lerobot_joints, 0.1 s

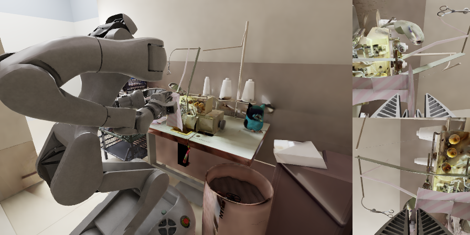R joints -145 4 -18 -157 59 -12 35, 269 -32 246, 93 35 11, 13 -4 -99, 12. L joints 136 17 20 -155 -69 -1 -27, 264 13 244, 90 -41 12, -12 4 99, 36. Camera -385 -627 443, 72 61 -34, 65 -76 0
{"right_j1.pos": -144.7, "right_j2.pos": 3.9, "right_j3.pos": -17.5, "right_j4.pos": -156.8, "right_j5.pos": 58.7, "right_j6.pos": -12.3, "right_j7.pos": 35.2, "right_grip.pos": 10, "left_j1.pos": 135.9, "left_j2.pos": 17.3, "left_j3.pos": 20.2, "left_j4.pos": -155.2, "left_j5.pos": -69.4, "left_j6.pos": -1.2, "left_j7.pos": -26.9, "left_grip.pos": 30}

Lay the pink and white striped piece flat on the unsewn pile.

{"right_j1.pos": -144.7, "right_j2.pos": 3.9, "right_j3.pos": -17.5, "right_j4.pos": -156.8, "right_j5.pos": 58.7, "right_j6.pos": -12.3, "right_j7.pos": 35.2, "right_grip.pos": 8, "left_j1.pos": 134.0, "left_j2.pos": 16.6, "left_j3.pos": 20.8, "left_j4.pos": -155.4, "left_j5.pos": -69.1, "left_j6.pos": -0.5, "left_j7.pos": -25.2, "left_grip.pos": 29}
